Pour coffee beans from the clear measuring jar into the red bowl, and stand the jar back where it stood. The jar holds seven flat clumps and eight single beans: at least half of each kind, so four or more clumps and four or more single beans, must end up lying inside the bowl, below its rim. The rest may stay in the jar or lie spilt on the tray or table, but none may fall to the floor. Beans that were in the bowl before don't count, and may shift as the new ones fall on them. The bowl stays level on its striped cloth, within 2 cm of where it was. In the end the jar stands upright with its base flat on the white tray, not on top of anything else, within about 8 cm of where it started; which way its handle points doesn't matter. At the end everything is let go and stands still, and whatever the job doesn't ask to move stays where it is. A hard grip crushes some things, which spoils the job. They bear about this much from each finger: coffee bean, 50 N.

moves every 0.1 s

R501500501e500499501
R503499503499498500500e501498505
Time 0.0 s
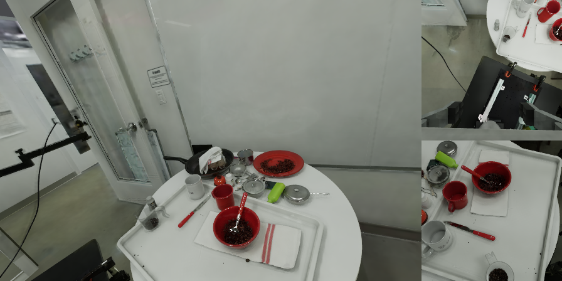C522 R348546326501600500592499462078e301460221

R506498507498495499500e502495512
R510497513497491499500e504492521
R515497519495486498500e507488532
R521499525493483498500e510485544
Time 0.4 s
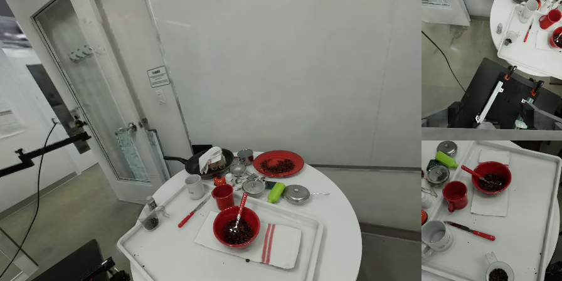C522 R350543329503600501595498470078e301459224

R526501531491480499500e515482556
R530504536489477499500e520482565
R533507541488474500500e526483572
R535510546487471501500e531486577
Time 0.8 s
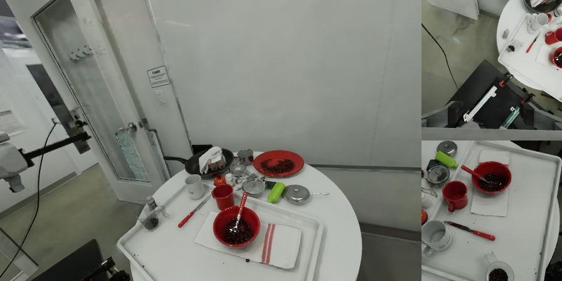C522 R356542338505600496600495493078e305455236

R537514550487469503500e537491581
R538519553487467505500e542496583
R539524556487466507500e548502583
R540529558488464509500e554509583
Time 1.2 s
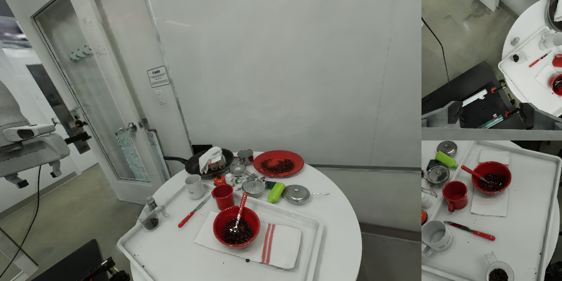C522 R366546352504599489596499526078e314454256

R541534559489463510500e558517580
R543540559491463512500e561524577
R544544557493463514500e565532573
R544548555495463516500e568539566
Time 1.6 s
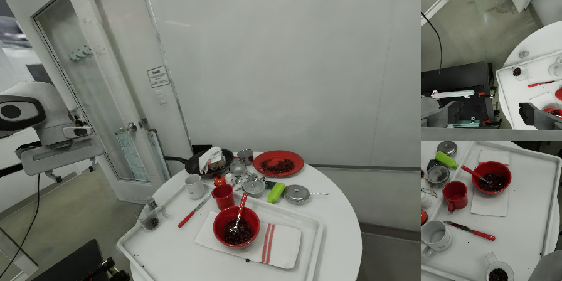C522 R376556367499599483579511560078e329459275

R545551552497464517500e570545559
R545553548500465518500e570551552
R544555545502467518500e569557545
R544555540504468518500e566561538
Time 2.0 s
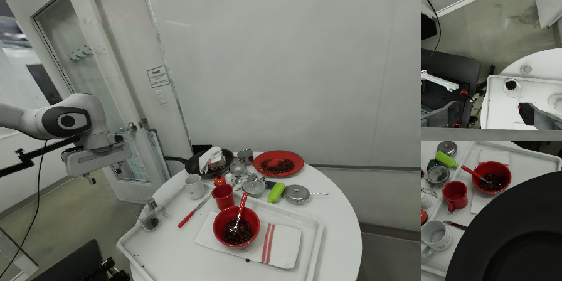C522 R388570379489598482551521584078e347471288

R544555535506470518500e564564532
R544555530508473518500e560567525
R544554525509475518500e555568519
R543552520510478517500e551568514
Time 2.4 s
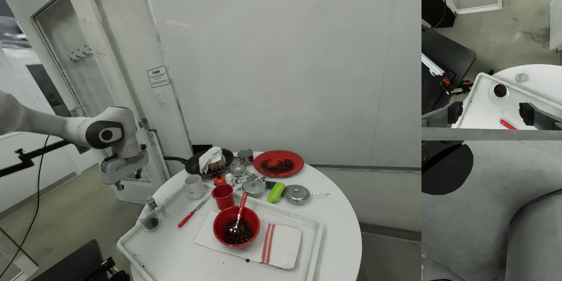C522 R400585386477596486522519596078e363486295

R541550515511480515500e545567510
R538547511511482514500e539564506
R535544507511485512500e534560503
R531539504510487511500e528555501
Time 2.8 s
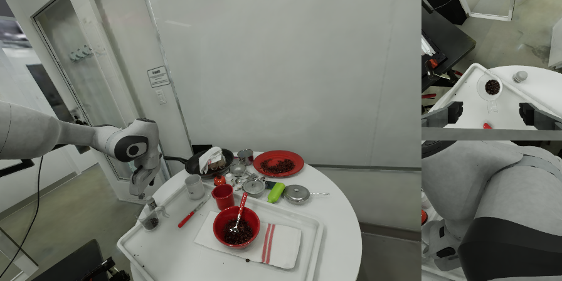C522 R411598388467594492503510599078e373502296

R527534503509489509500e523549500
R522529501508491508500e518542500
R517523501506493506500e513534500
R511516501504495504500e509526501
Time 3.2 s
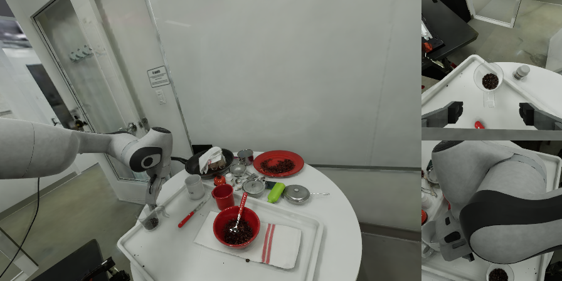C522 R417605387461592496496502600078e378511295

R506510502502496502500e505518501
R503506502501497502500
R501504502
R501504501
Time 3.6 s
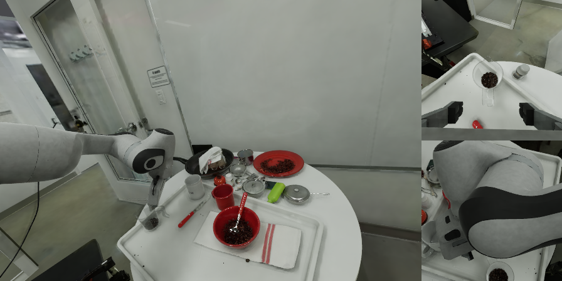C522 R419606388460592498494500600078e379514295

R501505500
R501505500
R501505500
R501504500
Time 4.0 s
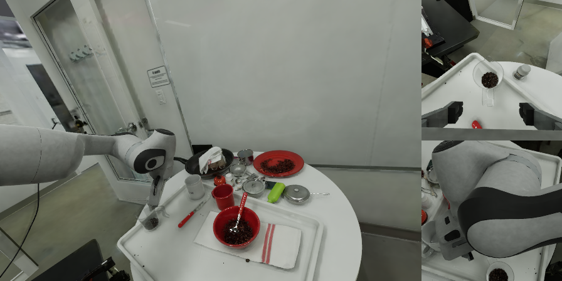C522 R419607388459591497492500600078e379515296

R501502500
hold
hold
R499498500
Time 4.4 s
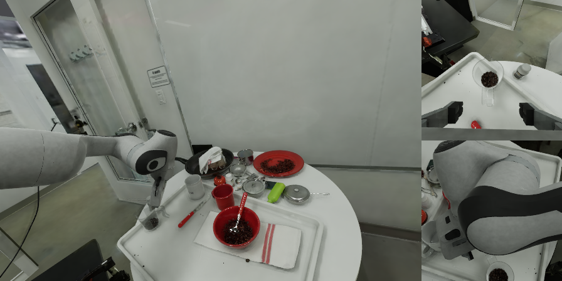C522 R419608388459591497492500600078e380516296

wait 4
R498504498
R496508496
R493518494500498499500
R491527493500497499500
R491533493
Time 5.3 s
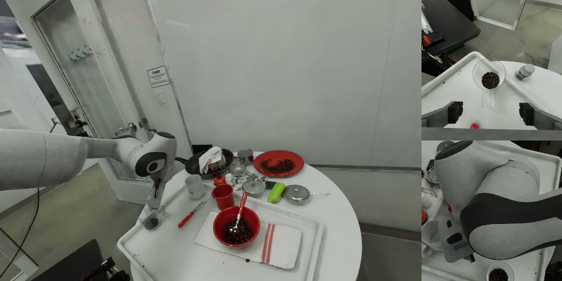C522 R418611387459591495490501600078e380517296

R493535494
R496532496
R498527497
R500520499
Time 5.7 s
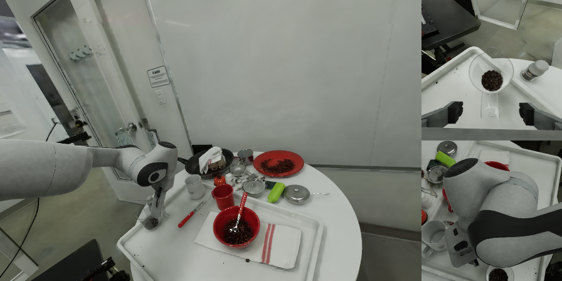C522 R416619386458591495489501599078e381520296

R500514500
R501509500501500498494
R502506501501500498494
R502505501501500498489
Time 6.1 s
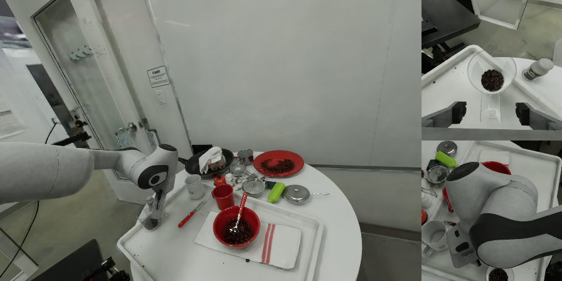C522 R416621386458591495489500599068e381521296

R502505501501500498489
R502505501501500498489
R501504501500500499489
R499504500500500499489
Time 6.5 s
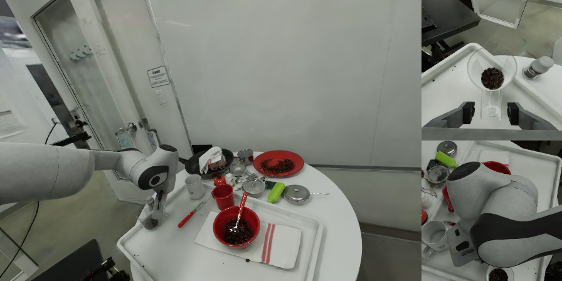C522 R417622386459591496489500599040e381521296

R498502501500500499489
R498501501500500500489
R498499500500500500489
R499499500500500500489
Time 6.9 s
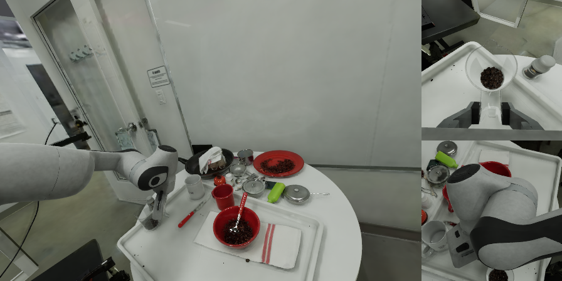C522 R416622386460592496489500599026e381522296

R499499499500500501489
R499499499500500501489
R499499499500500501494
R499499499500500501494
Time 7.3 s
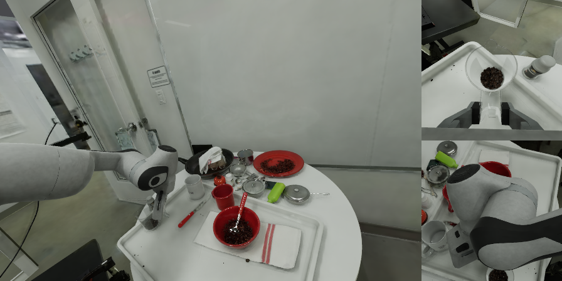C522 R416622386460592496489500599025e381522296

R499494499500500500494
R499489499500500500504
R501476499500500496500
R503464498501500492500
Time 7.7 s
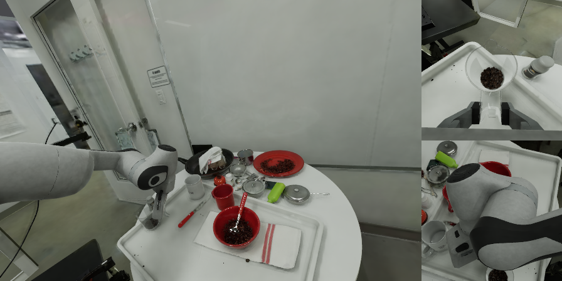C522 R417621387461592496489499599025e380520296

R505459497501501489500
R506460492500502488500
R505471489498502490500
R503483488498502494500
